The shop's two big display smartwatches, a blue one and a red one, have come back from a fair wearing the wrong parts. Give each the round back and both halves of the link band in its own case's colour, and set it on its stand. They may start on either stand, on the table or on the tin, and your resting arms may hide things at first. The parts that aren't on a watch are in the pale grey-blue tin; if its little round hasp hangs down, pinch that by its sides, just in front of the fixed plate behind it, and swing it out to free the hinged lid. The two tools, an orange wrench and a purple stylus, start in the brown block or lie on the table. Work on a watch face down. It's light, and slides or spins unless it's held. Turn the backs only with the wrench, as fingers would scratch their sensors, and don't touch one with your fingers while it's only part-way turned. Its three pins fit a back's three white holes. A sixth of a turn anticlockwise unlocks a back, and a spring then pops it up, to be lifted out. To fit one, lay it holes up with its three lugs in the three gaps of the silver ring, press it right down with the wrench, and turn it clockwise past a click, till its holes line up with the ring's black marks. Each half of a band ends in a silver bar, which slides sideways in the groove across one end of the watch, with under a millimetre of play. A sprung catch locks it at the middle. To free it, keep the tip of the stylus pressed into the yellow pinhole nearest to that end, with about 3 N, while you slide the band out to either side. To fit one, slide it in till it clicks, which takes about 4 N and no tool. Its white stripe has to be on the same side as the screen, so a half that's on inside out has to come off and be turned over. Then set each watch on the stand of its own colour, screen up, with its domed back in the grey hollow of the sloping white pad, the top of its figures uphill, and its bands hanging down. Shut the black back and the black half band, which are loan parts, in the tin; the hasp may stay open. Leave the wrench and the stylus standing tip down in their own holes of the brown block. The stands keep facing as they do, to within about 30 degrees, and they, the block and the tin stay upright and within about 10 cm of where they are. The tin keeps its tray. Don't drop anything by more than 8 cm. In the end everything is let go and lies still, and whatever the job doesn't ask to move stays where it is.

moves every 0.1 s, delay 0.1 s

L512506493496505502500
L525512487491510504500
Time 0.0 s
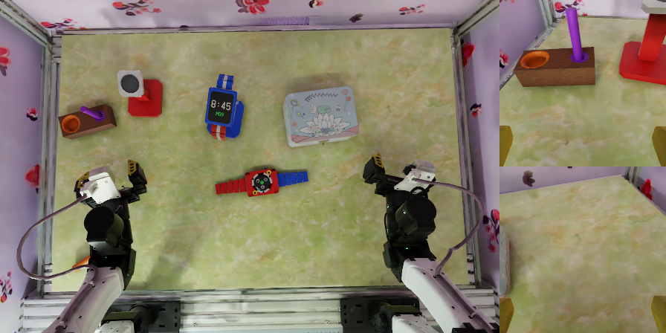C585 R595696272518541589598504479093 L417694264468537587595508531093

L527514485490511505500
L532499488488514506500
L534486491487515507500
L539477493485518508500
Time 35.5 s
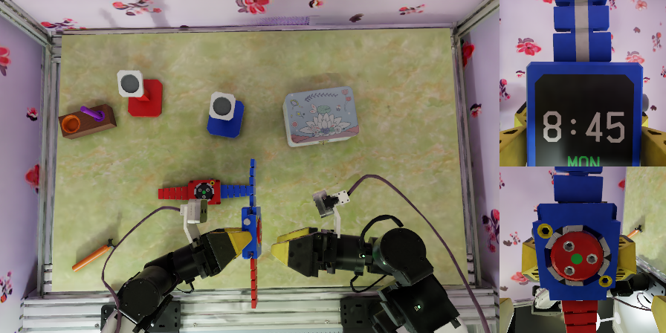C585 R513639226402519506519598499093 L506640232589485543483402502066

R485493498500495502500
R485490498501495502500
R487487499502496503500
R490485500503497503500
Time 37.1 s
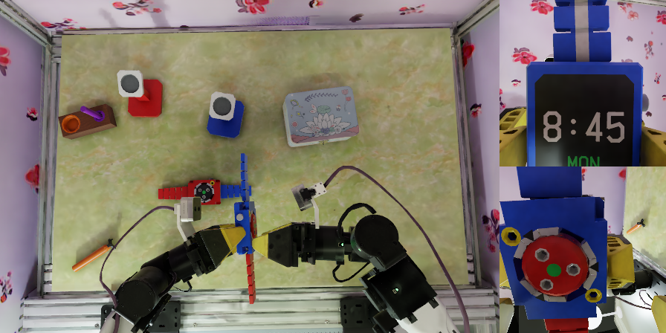C585 R507641227402519501519598497093 L504638234586483548480402500066

R490493491500495501500 L508506493499505502490
R490493492501495501500 L509506493499505502490
R490493492501495501500 L509506493499505503490
R490494492501495501500 L509506493499505503490
R490493492501495501500 L509506493499505503490
R490493491501495501500 L509506493499505503490
R490493492501495501500 L509506493499505503490
R481487492502493501500 L509506493499505503490
R472481492503491502500 L509506493499505503490
R473482491502491502500 L509506492499506503490
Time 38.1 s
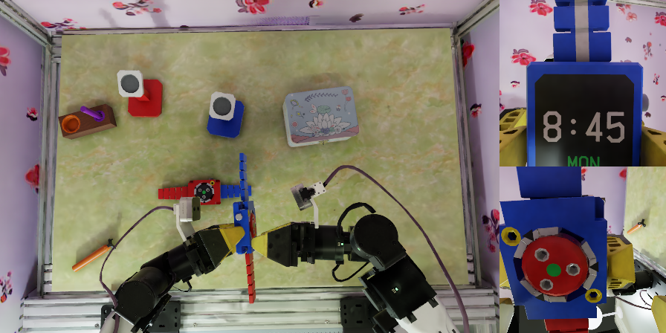C585 R506640228402518500518598497093 L503637234585481550479402499066

R478487488502492501500 L514512489498509505490
R483494485501492501460 L518518486496511507490
R484496486500493500460 L519521487495512507490
R485502485498493499479 L519518487496511507490
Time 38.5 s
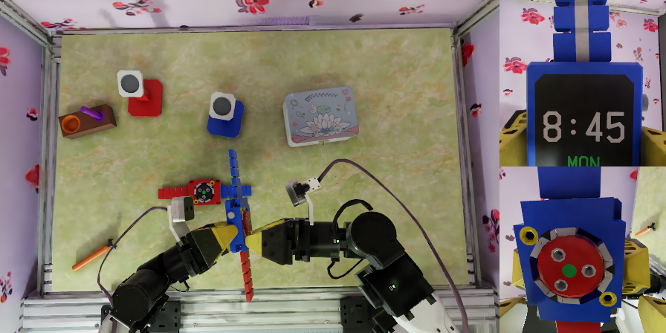C585 R503636229401516500516599501065 L501635235582478552476403496066

R486504485498493498500 L520519487496511507490
R486504485498493498500 L520519487496511507490
R486504485498493498500 L520519487496511508490
R486504485498493498500 L520519487496511507490
R486504485498493498500 L520519487496511507490
R486504485498492498500 L520519487496511507490
R486504485498492498500 L520519487496511508490
R486504485498492498500 L520519487496511508490
R486503485498492498500 L520519487496511507490
R486504485498492498500 L520519487496511507490
R486504485498493498500 L519519487496511507490
R486503485498493498500 L520519487496511507490
R486504485498493498500 L520519487496511508490
R486504485498492498500 L520519487496511508490
R486504485498492498500 L519519487496511507490
R486503485498493498500 L520519487496511507490
R486503485498493498500 L520519487496511507490
R486503485498492498500 L520519487496511508490
R486504485498493498500 L520519487496511507490
R486503485498492498500 L520519487496511507490
R500500500500500500500 L520519487496511507490
L520519487496511508490
L520519487496511507490
L519519487496511508490
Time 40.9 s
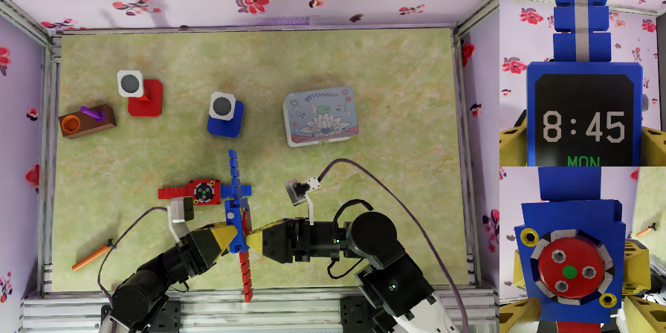C585 R503636229401516500516599500055 L501635235582478552476403496066

L519519487496511507490
L519519487496511507490
L519519487496511507490
L519519488496511508490
L519519487496511508490
L519519488496511508490
L519519487496511507490
L519519487496511507490
L519519487496511508490
L519519488496511508490
L519519487496511507490
L519519487496511507490
L519519488496511507490
L519519488496511508490
L519519488496511508490
L519519487496511507490
L519519487496511507490
L519519488496511508490
L519519488496511508490
R499500499500500500539 L519519487496511507490
R499500499500500500539 L519519487496511507490
R498500498500499500521 L518518489496511507490
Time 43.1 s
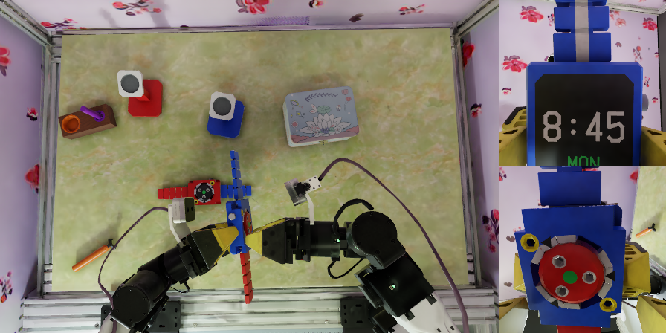C585 R503636230401516500516599500083 L502635234584479550477403497066

R498498498 L510513495496507505490
R498494498502498502500 L508509495497506504490
R497492498503498502500 L507507496497505503490
R497491498504498503500 L507506496497505502490
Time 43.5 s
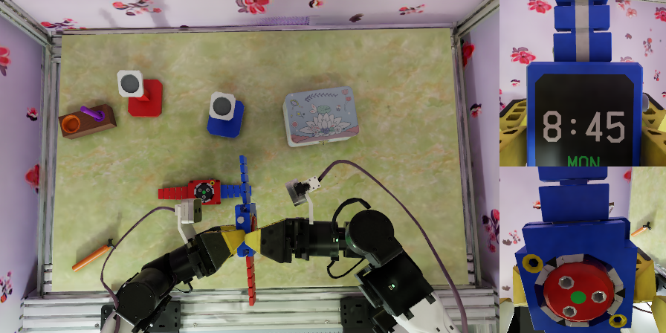C585 R504638230402518501518598497093 L504638233586482547480402498066

R497491498504498503500 L506505496497505502490
R497490498504498503500 L506504497497504502490
R497489498504498503500 L506504497497504502490
R497489498505498503500 L505504497497504501490
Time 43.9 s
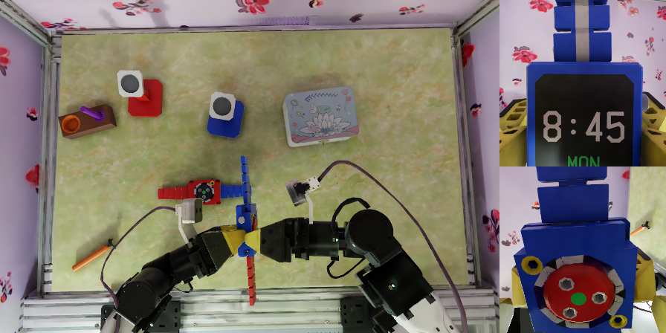C585 R504639230402519501519598496093 L505638233587483547481402498066

R497489498505498503500 L505504497497504501490
R497489498505498503500 L505504497497504501490
R497489498505498503500 L505503497497504501490
R497489498505498503500 L505504497497504501490
R497489498505498503500 L505504497497504501490
R497489498505498503500 L505504497497504501490
R497489498505498503500 L505503497497504501490
R497489498505498503500 L505504497497504501490
R497489498505498503500 L505504497497504501490
R497489498505498503500 L505504497497504501490
R496489495505497503500 L505504497497504501490
R495489493505496503500 L505503497497504501490
R494490490505496503500 L505504497497504501490
R493490487505495503500 L505503497497504501490
R492490487505495503500 L505503497497504501490
R492490487505495503500 L505503497497504501490
R493490487505495503500 L505504497497504501490
R493490487505495503460 L505504497497504501490
R493490487504495503460 L505504497497504501490
R492489484505493504467 L507502495497504501490
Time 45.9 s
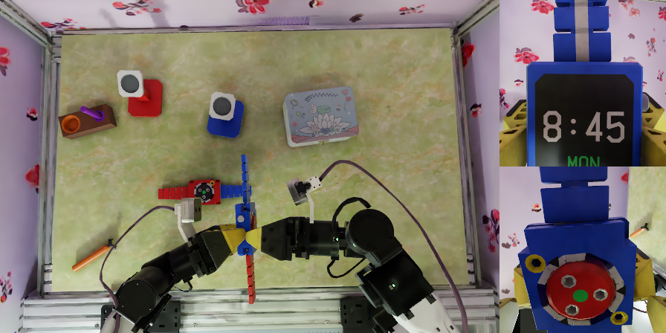C585 R504639231402519502519598496076 L504639234586483548482402499066

R500500500500500500487 L509501492498506501490
R500500500500500500487 L508501492498505501490
R500500499500500500487 L508501492498505501490
L508501492498505501490
L508501492498505501490
L508501492498505501490
L508501492498505501490
L508501492498505501490
L508501492498505501490
R494493489503496502490 L508501492498505501490
R489486479505491504490 L508501492498505501490
R490487481505492503490 L508500492499505501490
R492488484505493503490 L508501492498505501490
R492488484505493503490 L508501492498505501490
R492488484505493503490 L508501492498505501490
R492488484505493503490 L508501493498505501490
R492488484505493503490 L508501492499505501490
R492488484505493503490 L508501492499505501490
R491488484505493503490 L508501492498505501490
R491488484505493503490 L508500492498505501490
R492488484505493503490 L508501492498505501490
R492488484505493503490 L508501492499505501490
R491488484505493503490 L508501492499505501490
R492488484505493503490 L508501492498505501490
R492488484505493503490 L508501492498505501490
R491488484505493503490 L508500492499505501490
R500500500500500500490 L508500492499505501490
L508500492499505501490
L508501492498505501490
L508501492498505501490
L508500493499505501490
L508501493499505501490
L508501492498505501490
L508500492499505501490
L508501492499505501490
L508501492499505501490
L508500492499505501490
L508501492499505501490
L508501492498505501490
L508500492499505501490
L508501492499505501490
L508500492499505501490
L508501492499505501490
L508501492499505501490
L508500492499505501490
L508501492499505501490
L508501492499505501490
L508500492499505501490
L508501492499505501528
L508500492499505501528
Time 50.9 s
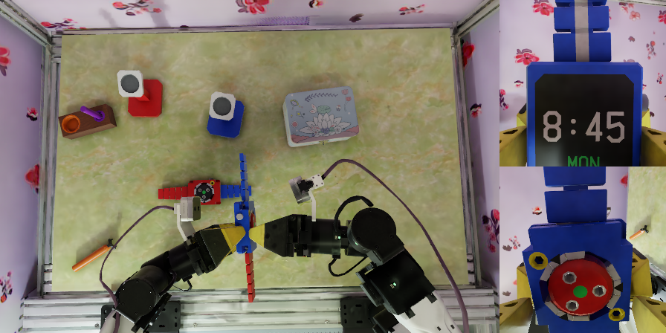C585 R505639231402519503518598495066 L504640234586484548482402500069

L508499492499505500519
R499504497 L506493492502505499500
R499504497 L506493492502505499500
R499504497 L506493492502505499500
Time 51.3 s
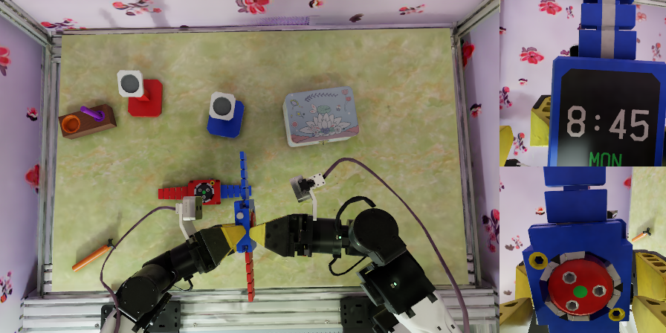C585 R505638232402517504517598497066 L504641234587486548483402503092

R499504497 L506493492502505499500
R499504497 L506493492502505499500
R499504497 L506493492502504499500
R499504497 L506493492502504499500
R499504497 L498494491503503499500
R499504497 L491495489504501498500
R499504497 L491495489504501498500
R499504497 L486497487504500498500
R501504500 L484498489504498498500
R502504502 L481499491504497498500
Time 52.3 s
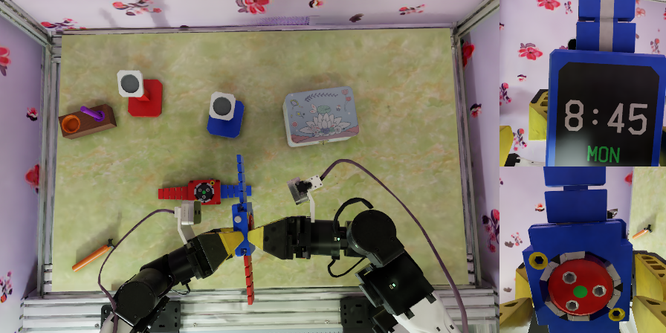C585 R504638230402517502517598497066 L504641231588485545482402502092

R502503502 L482501499503494498500
R503500502 L482503505502492498500
R502499502 L481503507501490498500
R502498502 L478502507502489498500
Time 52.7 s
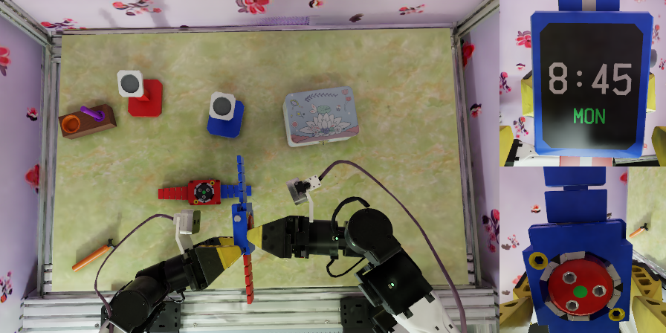C585 R504639230402519502519598495066 L503641226590484541482402501092

R502498501 L476500508502489497500
R501498500 L476502509502488498500
R501498500 L480504511501489498500
R501498500 L483503511501490498500
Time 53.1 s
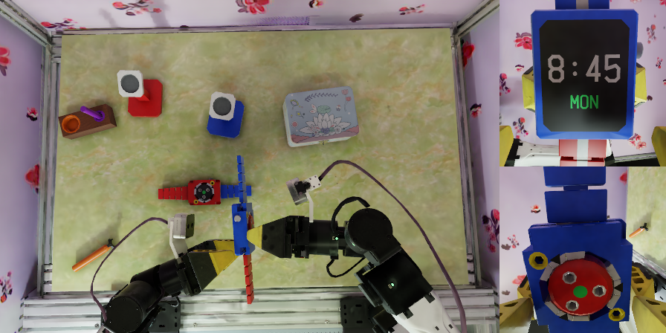C585 R504639230402519502519598495066 L500640224589482541481402499092

R501498500 L485503512500490498500
R501498500 L485502513500490498500
R501498500 L485502513500490498500
R501498500 L485502512500490498500
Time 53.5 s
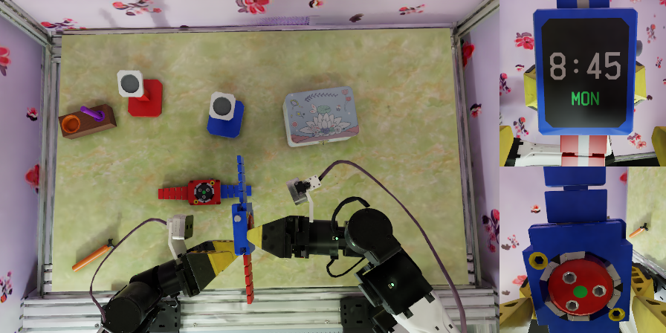C585 R504639230402519502519598495066 L499641224589483542481402499092

R501498500 L487500510501491498500
R500498500 L491496508501493498500
R500498499 L494494507502494498500
R500498499 L496496505501496499500
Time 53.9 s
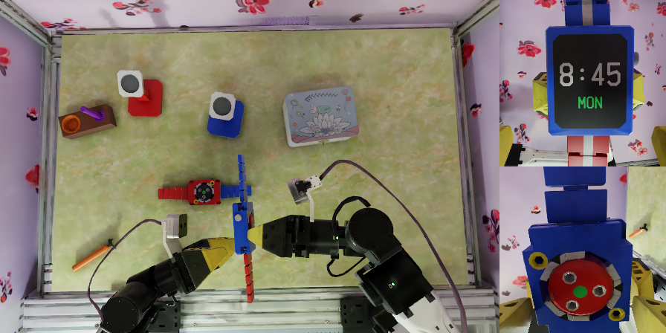C585 R504639231402519502519598495066 L497642226587482546481402498092

R500498499 L498497503
R500498499 L499498501
R500498499
hold
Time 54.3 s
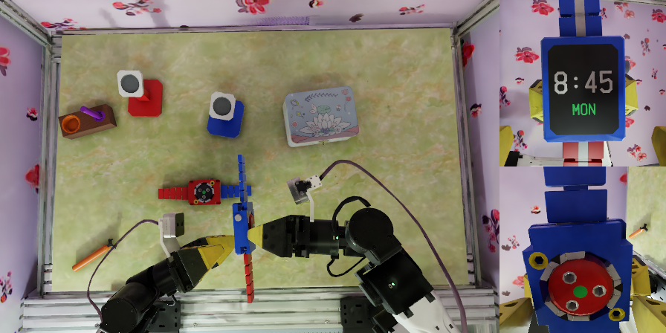C585 R504639231402519502519598495066 L496641227585481549480402497092

R500498499
hold
R510502494503498499490 L491506491
R521506489504496498490 L480513482
R525508486504496497490 L478518478
R518516485507491494490 L475518480498501501500
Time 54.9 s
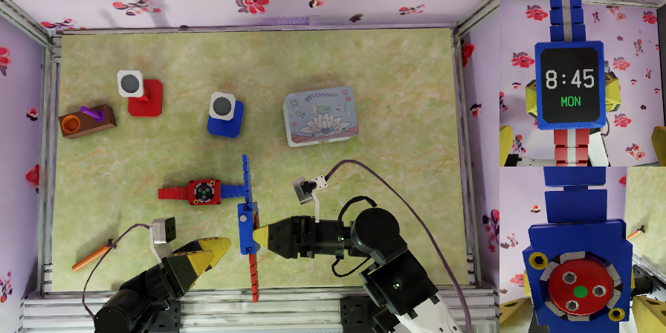C585 R508640231402519503519598498066 L491640225583477551478403492092

R508524485510486490490 L474516484497501502500
R502532485512483487490 L470507492498498502500
R500532486513481486490 L472499496499496501500
R499522489510485490490 L485502498497500502500
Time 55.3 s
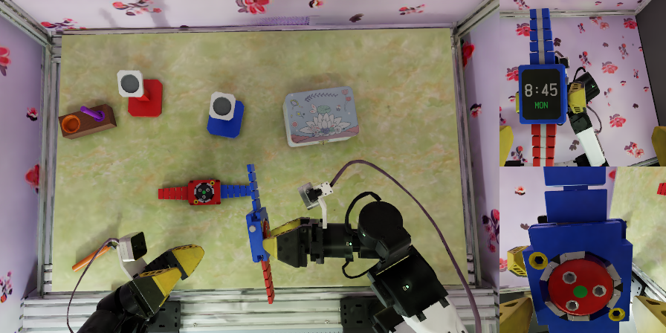C585 R511645227404527497527596513066 L478637220577470556478405479092

R500521488510484490490 L488501500497499501500
R501522487511483489490 L485494499499496500500
R500524488512482488490 L488495499
R500528487513481486490 L496500500497501500500
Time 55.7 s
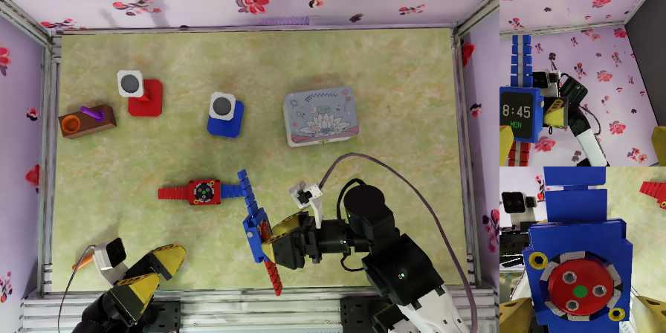C585 R511651227408537490533589532066 L471633220572466561480406471092

R501530486513481485490 L504506501494504500500
R501531486513481484490 L506506501494505500500
R502531487513482484490 L505506501494505500500
R502532487513482484490 L504506501494504500500
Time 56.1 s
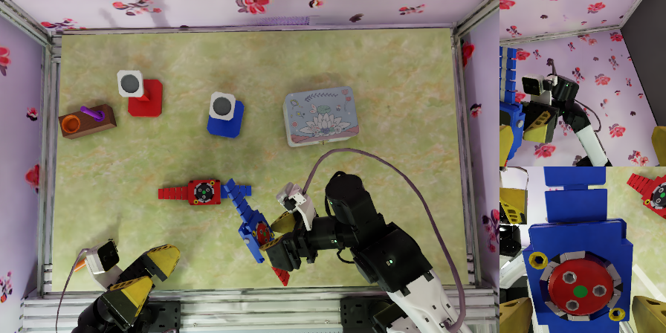C585 R511658225415550483535577553066 L470633220571465562480407470092

R502531487513482484490 L505506501494504500500
R503531488513482483490 L504505501495504500500
R503531488513482483490 L503504502496503501500
R503531488513482483490 L502503501497502501500
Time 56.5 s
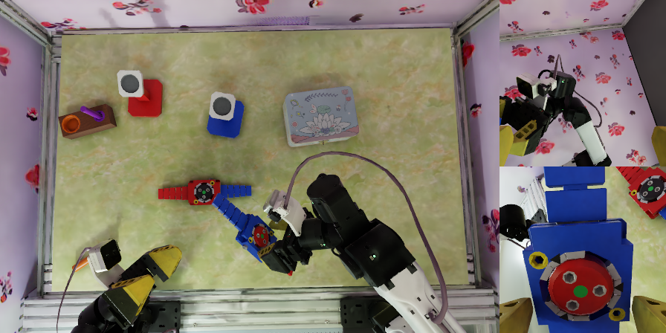C585 R511666224425564482534561572066 L471634220572467561479406473092

R504531488512483483490
R504531488512483482490 L500497499
R505530489512484482490 L500496499
R505530490513484482490 L499496499
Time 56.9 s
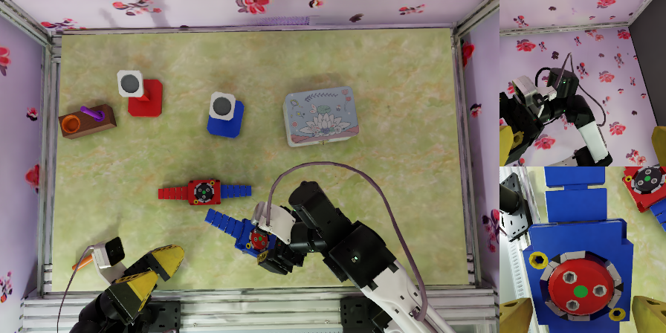C585 R511674222437575483527542587066 L471635220574469560479405477092

R505531490513484482490 L499497499
R506532490513484481490 L499498499
R507535490513484480490 L499498499
R508537490513484480490
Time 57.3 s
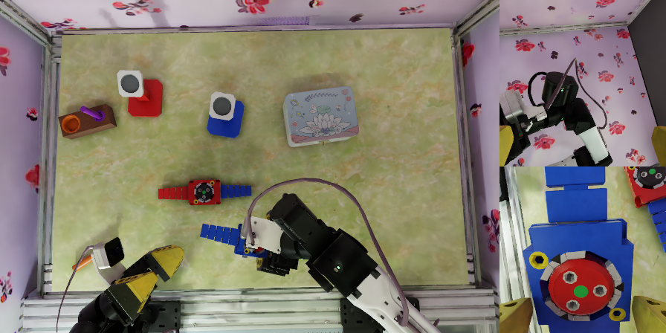C585 R510679221448585489516522596066 L471635220574469560479405476092

R508538491513485480490
R509539492514485480490
R509540492515486480490
R509539493515486480490
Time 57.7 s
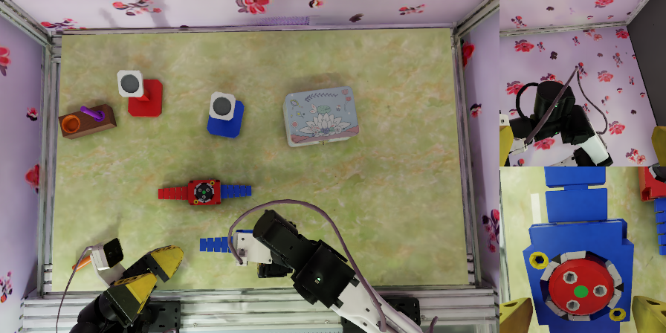C585 R510686218460592498501503600066 L471634220573469560479405476092

R509544492509489480490
R509545492504493481490
R511542493500497483490
R512538492497499484490
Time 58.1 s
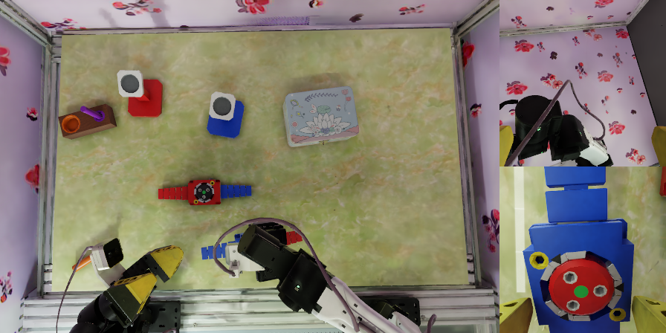C585 R509696217472596504489493599066 L471634220573469560479405476092

R512533493496499486490
R511531492495500486490
R511525492496500488490
R511522491496500488490
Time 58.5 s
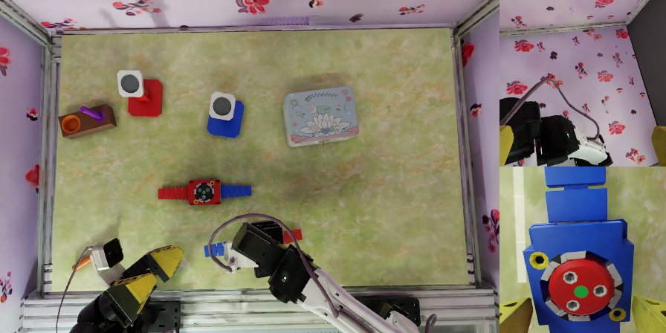C585 R510703216478598502488495599066 L471634220573469560479405476092

R511519492496500489490
R511520492496500489490
R511519492496500489490
R511518493496500489490
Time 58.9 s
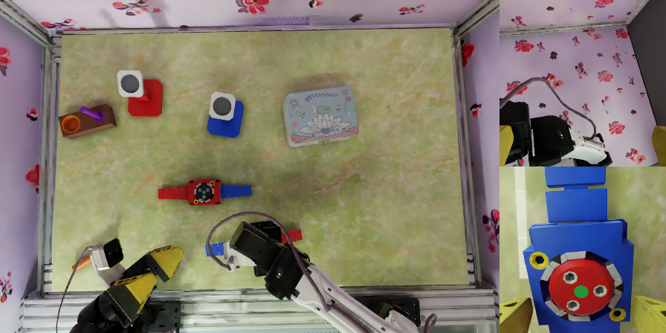C585 R510706216481598501488496599066 L471634220573469560479405476092

R511519493496500489490
R511517493496500489490
R510513493497500490490
R510510493497500491490
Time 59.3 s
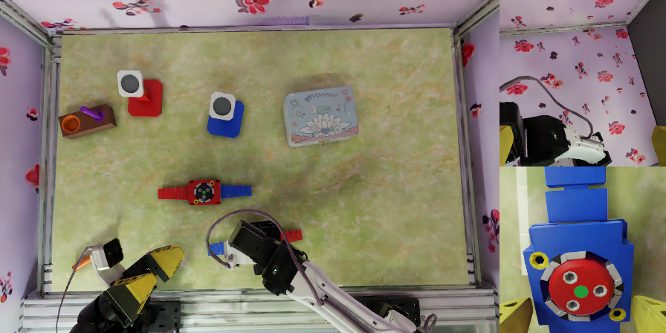C585 R511709216483599500487498599066 L471634220573469560479405476092

R509508494497500492490
R509508493497500492490
R509508493497500492490
R509507493497500492490
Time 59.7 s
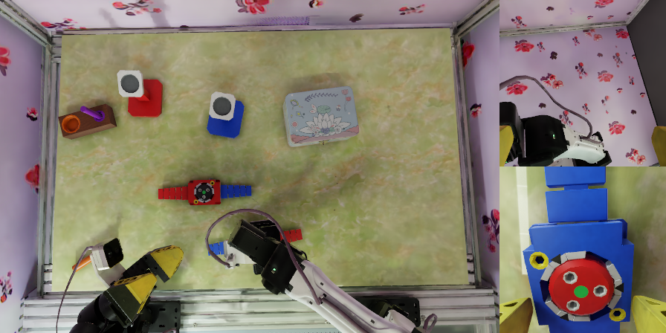C585 R510710216484599500487498599066 L471634220573469560479405476092

R509504495498500494490
R509502495498501495490
R508501496498501496490
R506501497499501497490
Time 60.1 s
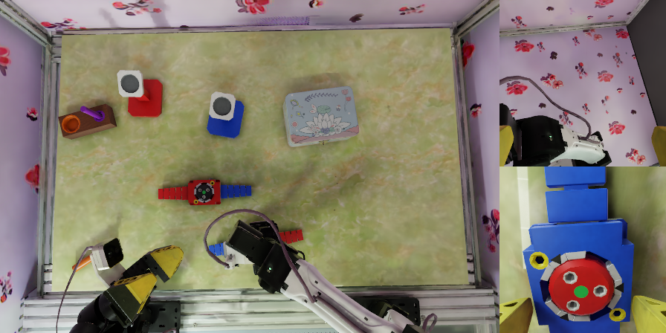C585 R511711215488599499486500599066 L471634220573469560479405476092

R503500498
hold
hold
hold
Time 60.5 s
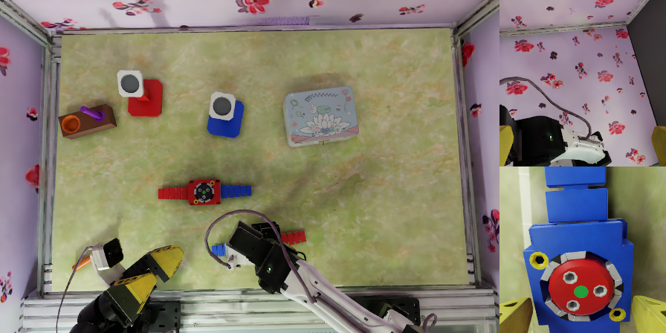C585 R513711215491600498487500599066 L471634220573469560479405476092

hold
R499500500500500500528
R500500500500500500528
R500500500500500500519
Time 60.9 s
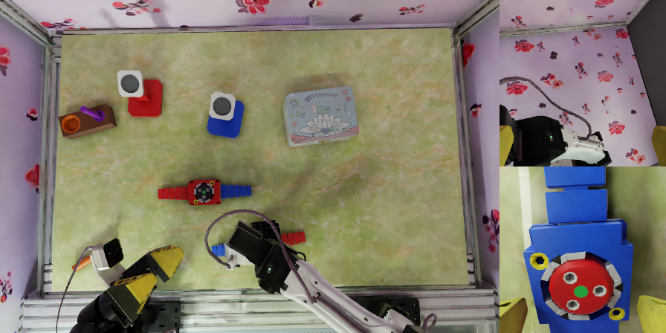C585 R512711215490600498487500599083 L471634220573469560479405476092

R501502499
R502502499
R502502499
R501502499 L496511507498499507460
R502502499 L493521513495498515460
